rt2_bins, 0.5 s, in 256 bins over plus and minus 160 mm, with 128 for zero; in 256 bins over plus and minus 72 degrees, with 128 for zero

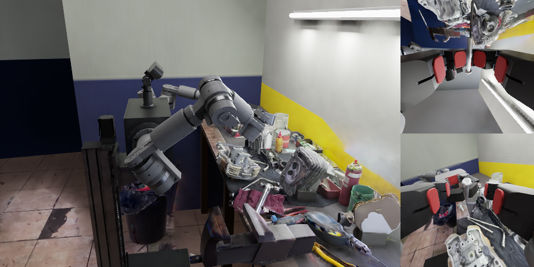R 547 133 278, 16 95 -27, 94 -23 -25, 106. L 540 150 243, 22 -97 -11, 98 22 0, 2. Base. Head 0 45. Camera 104 -1324 724, 14 93 -34, 99 -15 0

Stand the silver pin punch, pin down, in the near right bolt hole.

0 128 129 127 128 128 128 200 128 128 129 128 128 128 255 128 128 128 128 128
